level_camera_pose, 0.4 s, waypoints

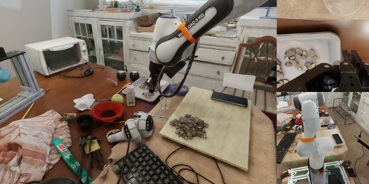R 67 402 700, -12 98 15, -60 5 -80, 8. Camera 501, 0 51 86, 100 0 0
R517601425488598515440505420008

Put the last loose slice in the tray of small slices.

R505604442482597518443504418000
